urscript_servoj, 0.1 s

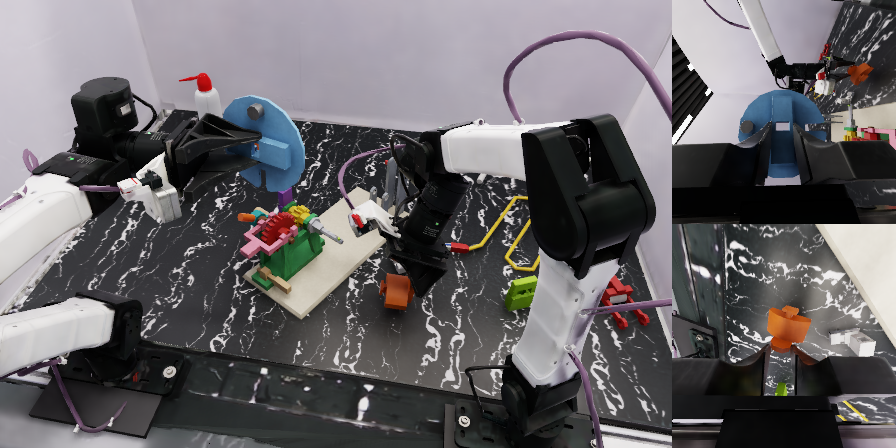R joints 32 97 66 -63 -26 -72, 202 -128 72, -29 34 -90, 94 27 -20, 32. L joints -7 42 36 0 81 87, 187 120 313, 3 -100 -1, -14 1 -99, 32. Camera -351 -97 716, 71 13 -69, 18 -98 0
servoj([0.5664, 1.6869, 1.1443, -1.1056, -0.4566, -1.2578]) # right
rq_move(164) # right
servoj([-0.1209, 0.7389, 0.6200, 0.0006, 1.4125, 1.5258]) # left
rq_move(164) # left

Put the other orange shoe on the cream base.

servoj([0.5832, 1.7216, 1.1486, -1.1391, -0.4076, -1.2261]) # right
rq_move(255) # right
servoj([-0.1209, 0.7389, 0.6200, -0.0024, 1.4125, 1.5293]) # left
rq_move(255) # left
